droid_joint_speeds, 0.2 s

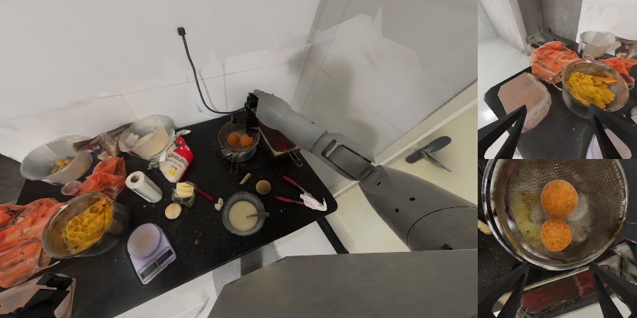R joints -47 -29 46 65 36 -37 78, 734 -232 195, 15 2 -99, 95 -28 14, 88. L joints -33 -1 40 -131 28 36 -17, 292 588 285, 64 64 -42, 71 -71 0, 89. Torso joints -122. Base. Head -20 58. Camera 178 36 834, 51 -19 -84, -34 -94 0

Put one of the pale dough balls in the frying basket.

[0.15, -0.40, 0.06, 0.86, 0.01, -0.17, 0.35, 0.00, 0.00, 0.00, 0.00, 0.00, 0.00, 0.00, 0.00, 0.01, 0.000, 0.000, 0.000, 0.00, 0.00, 0.00]
